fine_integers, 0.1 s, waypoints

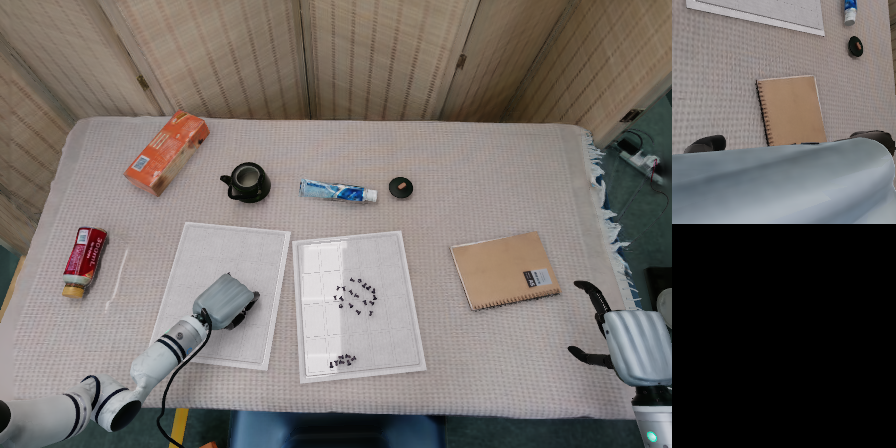R 332 -424 196, 49 42 -77, 85 -5 52, 103, tips -18 69 145, -20 159 147, -29 79 93, -42 84 75, -56 85 63. L 397 192 7, -14 -28 -95, 82 -57 4, 10, tips 5 99 112, 25 114 141, 24 81 82, 39 86 72, 57 83 68. Camera 208 -20 875, 42 1 -91, -2 -100 -2
33212,-42444,19610,19588,21158,10409,10300,-1750,6875,14454,-1958,15926,14661,-2902,7919,9316,-4186,8413,7526,-5642,8530,6315,39684,19203,735,26033,13572,-3800,1040,508,9917,11171,2471,11365,14066,2350,8061,8207,3914,8591,7237,5727,8302,6786

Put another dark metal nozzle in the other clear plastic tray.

33212,-42444,19610,19588,21158,10409,10300,-1739,6881,14454,-1957,15930,14660,-2894,7920,9299,-4186,8413,7526,-5642,8530,6315,39682,19253,675,26146,13475,-3719,264,484,9947,11080,2471,11365,14066,2350,8061,8207,3910,8593,7229,5722,8302,6775
